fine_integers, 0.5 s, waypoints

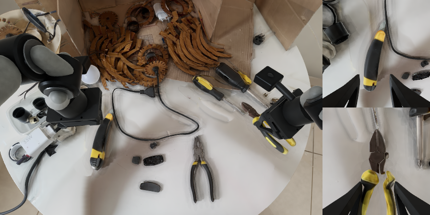R 478 -166 56, 14 25 -96, 63 -77 -11, 42. L 465 242 95, 0 -12 -99, 4 -99 12, 39. Camera 280 79 603, 39 1 -92, 1 -100 -1
47811,-16616,5586,-27717,-9677,-3187,4158,46497,24175,9508,30191,541,27,3893

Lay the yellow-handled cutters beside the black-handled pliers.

44511,-12678,5831,-28512,-5717,-3430,0,46486,24175,9499,30188,541,33,3956
